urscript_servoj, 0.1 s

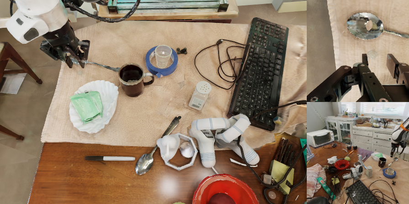R joints -25 19 -10 -132 7 151 -39, 424 -300 59, -1 1 -100, 1 100 1, 36. Camera 816 -60 556, -46 0 -89, 1 100 0
servoj([-0.4336, 0.3379, -0.1779, -2.3106, 0.1135, 2.6344, -0.6887])
rq_move(152)

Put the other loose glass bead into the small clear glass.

servoj([-0.4383, 0.3906, -0.1681, -2.3041, 0.1348, 2.6961, -0.7072])
rq_move(150)
